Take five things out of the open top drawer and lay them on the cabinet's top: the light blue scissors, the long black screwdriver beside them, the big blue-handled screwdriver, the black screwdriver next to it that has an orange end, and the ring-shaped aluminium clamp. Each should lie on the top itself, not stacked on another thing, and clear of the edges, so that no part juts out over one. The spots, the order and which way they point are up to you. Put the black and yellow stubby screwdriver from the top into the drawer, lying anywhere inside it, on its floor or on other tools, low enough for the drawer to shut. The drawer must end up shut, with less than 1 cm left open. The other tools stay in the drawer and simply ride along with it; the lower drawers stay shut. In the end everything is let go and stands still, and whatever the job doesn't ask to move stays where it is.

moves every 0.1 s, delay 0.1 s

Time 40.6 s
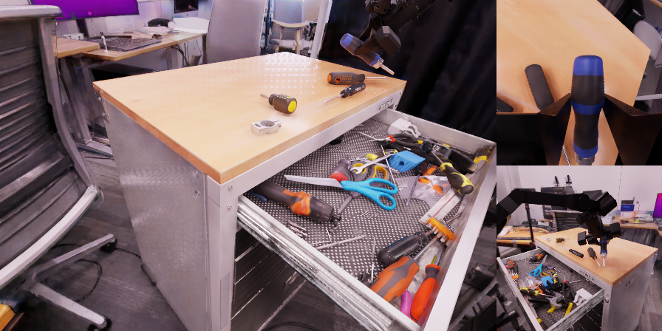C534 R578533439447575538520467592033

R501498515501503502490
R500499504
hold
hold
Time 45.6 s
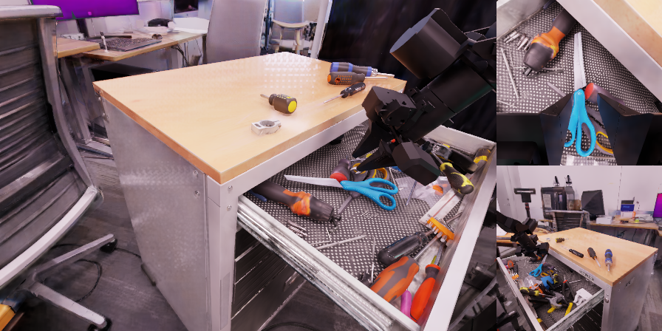C534 R557564346452586518504482598031

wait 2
R491507502499501500500
R482514503499503500500
R481518503499503501500
R484520503500503501500
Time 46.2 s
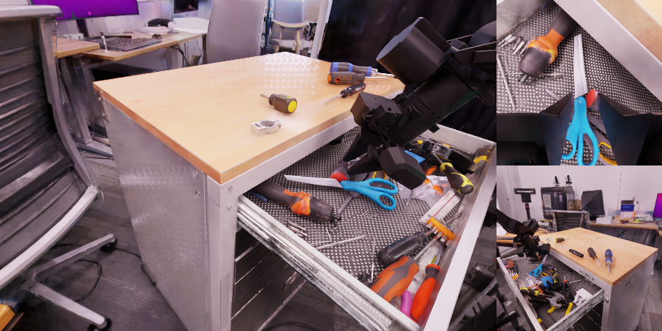C534 R552568347452586518506483598031

R490519503
R493517501
R497516501
R498515500
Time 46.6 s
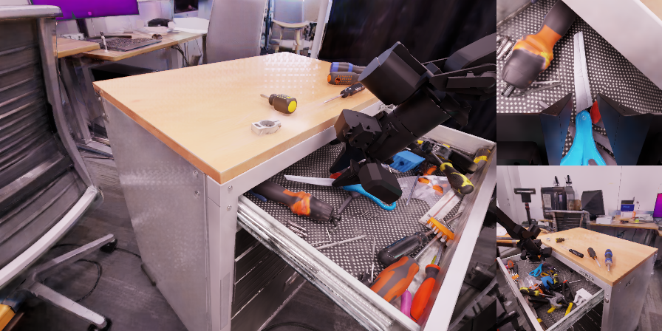C534 R549575347452586519507483598031

R499508500500500500469
R500503500500500500469
R500500500500500500482
R500500500500500500483
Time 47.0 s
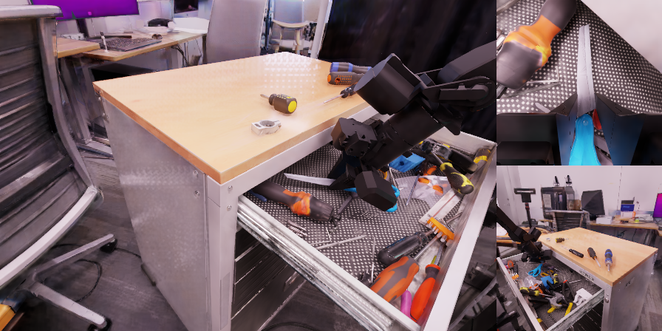C534 R548578347452586519508483598018

R500500500500500500483
R500500500500500500483
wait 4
R503489497
R507479494
R518469485499501497490
R527465479499501495490
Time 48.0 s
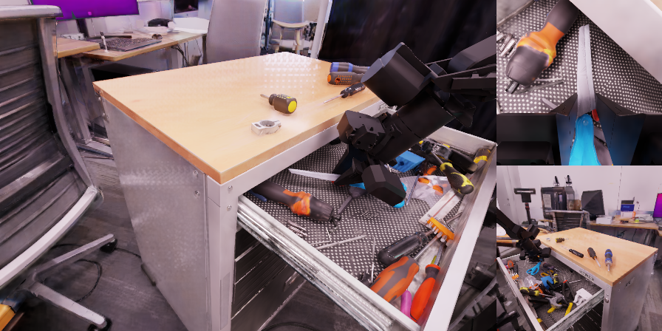C534 R551573346453586519507483598018

R520452487499502499490
R510442500500502503490
R501434511500503506490
R497434516499503506490
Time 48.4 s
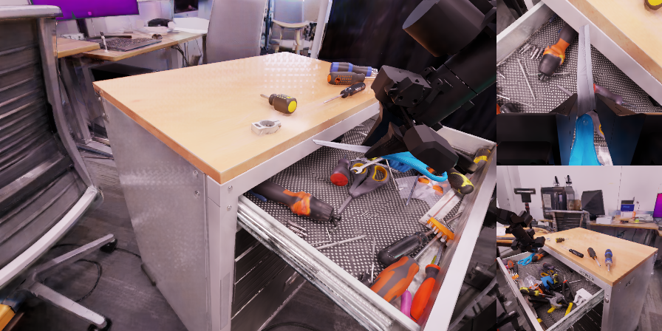C534 R557553343454586519510483598018

R488441528499503507490
R481449537499503508490
R472468548499503508490
R466482553499502508490
